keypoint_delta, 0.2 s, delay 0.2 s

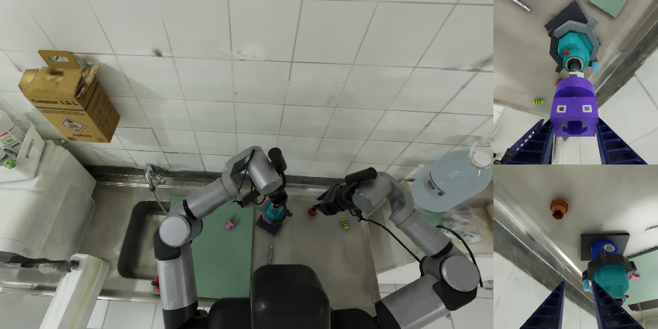R 255 967 363, -29 94 19, -54 0 -84, 33. L 102 889 368, 23 97 12, -42 -1 91, 46. Camera 1170, -1 88 48, 100 1 0

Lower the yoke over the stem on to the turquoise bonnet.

R500500500498500496503500504 L499509501520501457482500539
